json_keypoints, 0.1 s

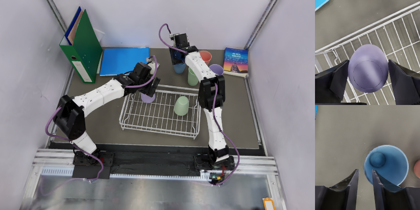R 568 -109 118, 64 20 -74, 30 -95 1, 25. L 340 40 161, 59 -33 -74, -49 -87 -1, 68. Camera -191 -28 970, 47 2 -88, 3 -100 0
{"right": {"points": [490.9, -132.4, 206.7, 561.2, -87.8, 117.4, 574.8, -130.1, 118.0]}, "left": {"points": [268.9, 78.8, 249.5, 318.6, 1.4, 160.7, 361.8, 77.9, 161.7]}}

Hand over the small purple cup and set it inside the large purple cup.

{"right": {"points": [484.1, -151.3, 258.7, 557.8, -89.5, 183.3, 570.1, -132.5, 174.0]}, "left": {"points": [269.8, 83.4, 315.8, 328.5, 14.2, 233.8, 351.1, 55.8, 228.7]}}
